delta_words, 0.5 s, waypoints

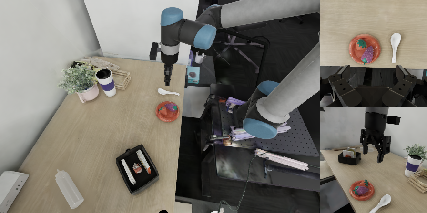R 40 536 565, 0 100 0, 12 0 99, 85. Camera 766, 0 81 59, 100 0 0

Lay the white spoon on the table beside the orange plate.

done
